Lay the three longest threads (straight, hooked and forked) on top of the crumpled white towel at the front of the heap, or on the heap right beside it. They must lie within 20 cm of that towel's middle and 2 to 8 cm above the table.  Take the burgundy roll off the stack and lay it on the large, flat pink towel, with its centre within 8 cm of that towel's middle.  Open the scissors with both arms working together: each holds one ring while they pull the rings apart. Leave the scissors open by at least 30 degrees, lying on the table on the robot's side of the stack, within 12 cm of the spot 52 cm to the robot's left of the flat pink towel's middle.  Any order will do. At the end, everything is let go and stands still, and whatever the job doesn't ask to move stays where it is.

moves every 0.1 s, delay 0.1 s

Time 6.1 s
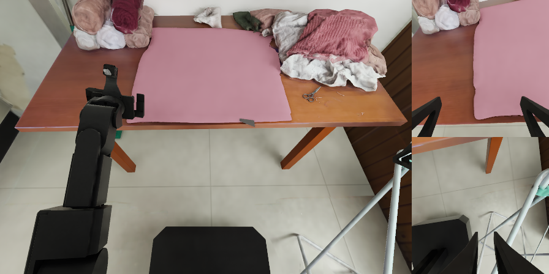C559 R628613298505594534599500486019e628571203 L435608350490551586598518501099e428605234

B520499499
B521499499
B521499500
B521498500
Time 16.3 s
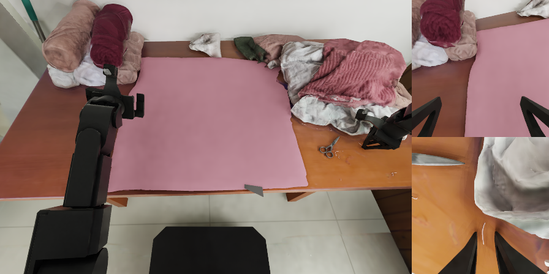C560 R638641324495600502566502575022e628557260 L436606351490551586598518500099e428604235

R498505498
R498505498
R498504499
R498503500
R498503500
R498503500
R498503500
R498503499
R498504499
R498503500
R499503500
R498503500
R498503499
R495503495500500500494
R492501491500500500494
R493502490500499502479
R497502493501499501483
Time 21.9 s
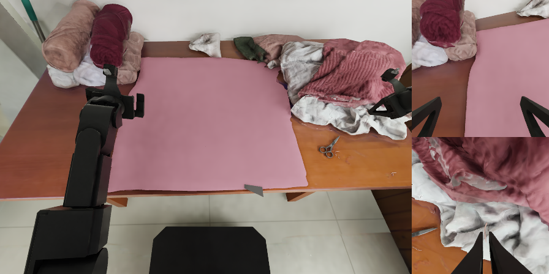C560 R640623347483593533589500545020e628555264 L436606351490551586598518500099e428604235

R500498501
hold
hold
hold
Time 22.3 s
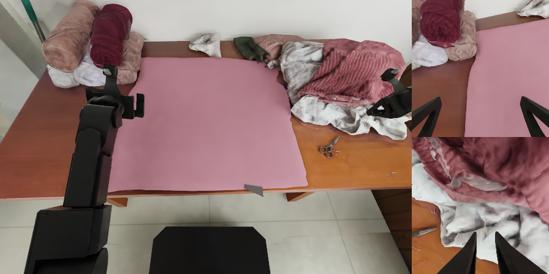C560 R640623347483593533589500546023e628555263 L436606351490551586598518500099e428604235

R492498490499493497500
R484496481497486495500
R481494477498482494500
R484488480499482494500
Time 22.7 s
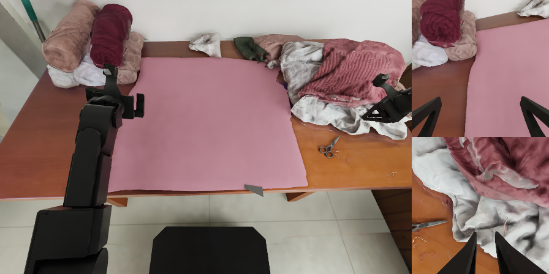C560 R634624341483595526580498559023e629557259 L436606351490551586598518500099e428604235

R483489480499482494500
R482493480499482494500
R482499478497481494500
R484503479496482493500
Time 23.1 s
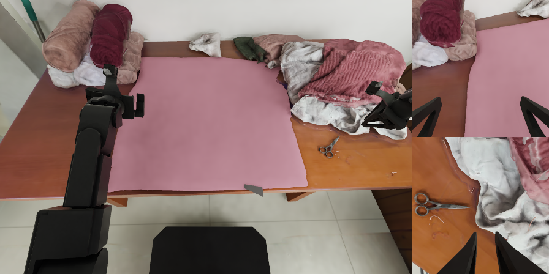C560 R627621333484597521565495576023e632557253 L436606351490551586598518500099e428604235

R486506482497482493500
R487510481497482493500
R489512482496483493500
R489514482496482493500
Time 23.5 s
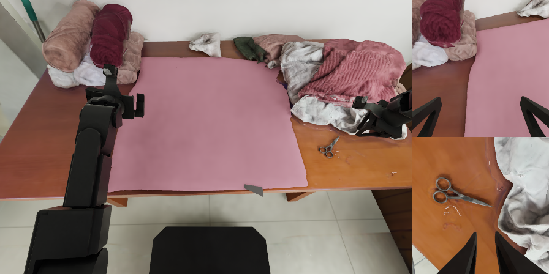C560 R621624326489599513543493590023e632557251 L436606351490551586598518500099e428604235

R488515484496482494500
R487515485496483495500e502493505
R491510491498489496500e503490505
R498508494498493496500
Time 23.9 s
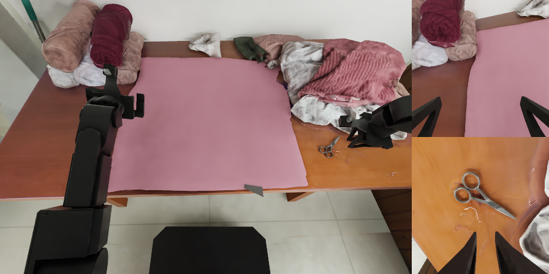C560 R615633318494600504518498598023e632557252 L436606351490551586598518500099e428604235

R503503501501496497500
R501506500500497498500
R499507498499497498500
R500507498499497498500e501493506
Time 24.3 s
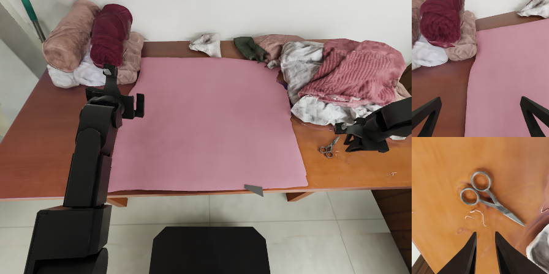C560 R616634318497600504514497599023e632556253 L436606351490551586598518500099e428604235

R500507498500497499500e502491506
R502505498499497498500
R506504499500498497500
R504501501
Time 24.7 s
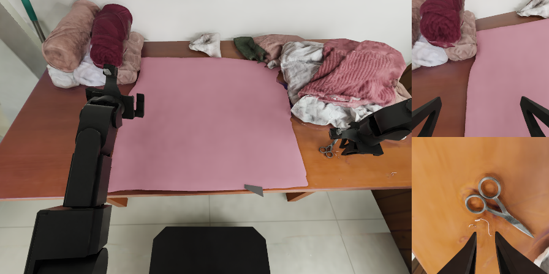C560 R615638317497600503511497599023e632555254 L436606351490551586598518500099e428604235

R502500500
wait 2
R502499501
R502499501
R502499501
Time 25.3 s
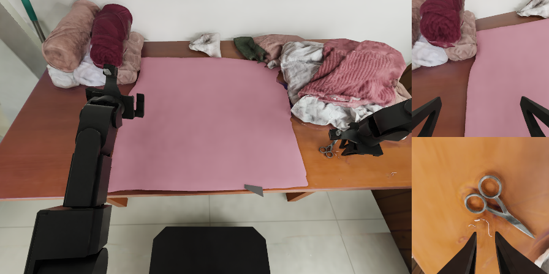C560 R615638317497600503510497599023e632555254 L436606351490551586598518500099e428604235

R502498501
R502498501
hold
hold
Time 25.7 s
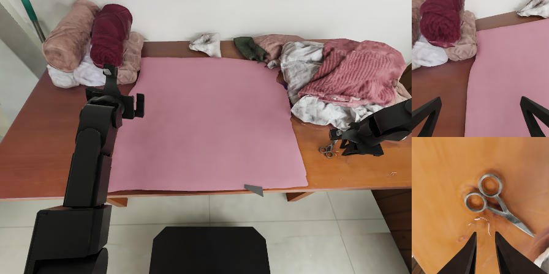C560 R615638317497600503510497599023e632554255 L436606351490551586598518500099e428604235

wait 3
R501504502
R503506504499500500500
R503507505
R504508504
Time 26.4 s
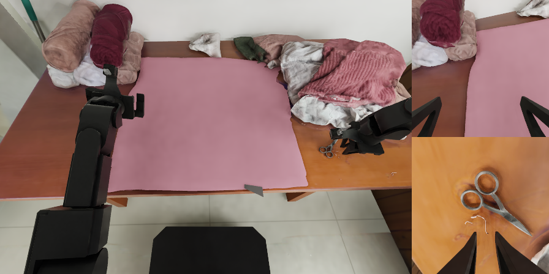C560 R617638319498600504510496599023e632554255 L436606351490551586598518500099e428604235

R499510500
R498509499
R499509500e497499507
R499511500e497500507
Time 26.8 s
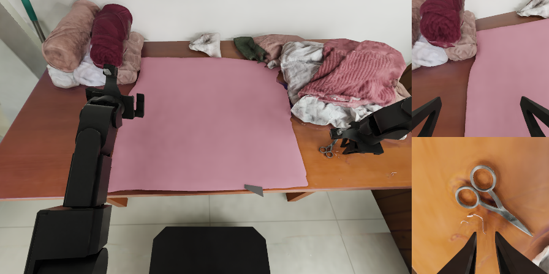C560 R617640319498600504510496599023e631554257 L436606351490551586598518500099e428604235

R500507498
R501506498
R501506498
R501506498
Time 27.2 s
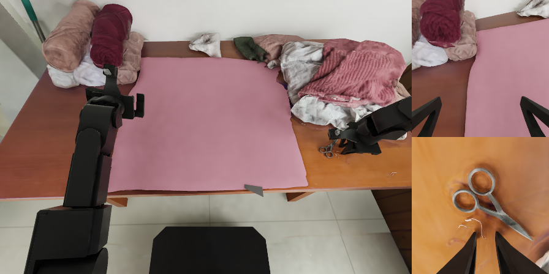C560 R617641319497600504509497599023e631553258 L436606351490551586598518500099e428604235

R501506497
R501506497
R501505498
R501505498
R500504499
R500504499
R500504499
R500504499
R500504499
R500504499
R500504498
R500504499
R500504499
R498503502499501499492
R496502504499501499492
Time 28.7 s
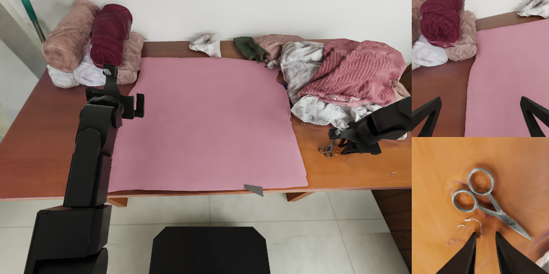C560 R617641319499600503509497600021e631553258 L436606351490551586598518500099e428604235

R496502504499501501479
R496503504500501501483
R496503503
R495503501
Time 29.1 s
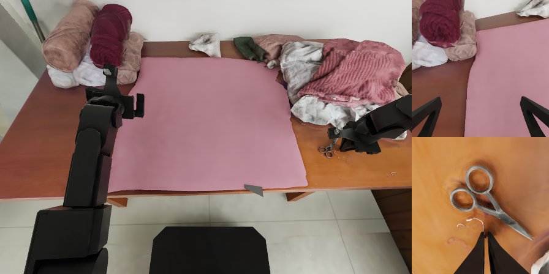C560 R617641320499600502510498599004e631554259 L436606351490551586598518500099e428604235

R495503501
R497483504501505502496
R498464506502509504496
R504462511505513506496
R510471509506516506496
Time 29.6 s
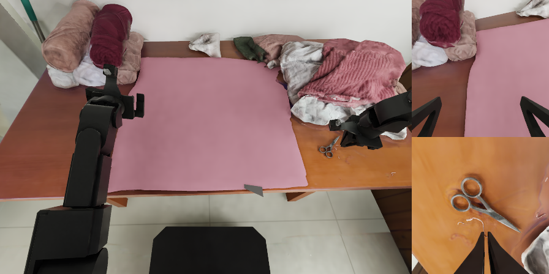C560 R615631323495600505522497597004e632553257 L436606351490551586598518500099e428604235

R509480505504517506496
R508483505503517506496
R509482508504517505496
R511482508504517505496
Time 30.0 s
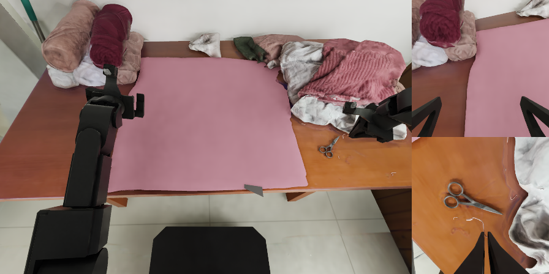C560 R617625325489599511543495590004e634551253 L436606351490551586598518500099e428604235

R512485510504517506496
R513487513505517506496
R515492517504518506496
R519497519503518506496
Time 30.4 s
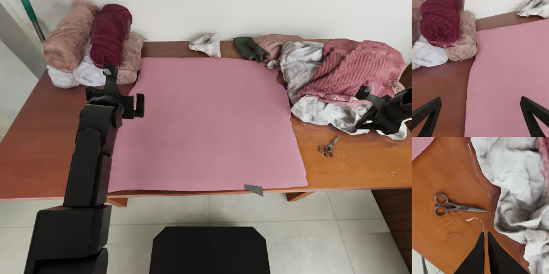C560 R622620331485597520567495574004e635551251 L436606351490551586598518500099e428604235

R519501524504517506496
R514502527504515507496
R511502524503512506496
R508500514502507503496
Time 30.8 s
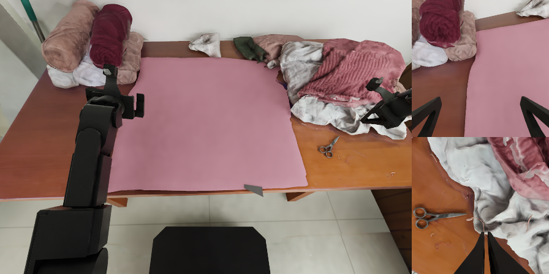C560 R628622338484595526579497561004e633552254 L436606351490551586598518500099e428604235

R508500510502506502496
R507499512502507503496
R506499514502507503496
R504498513503505503496
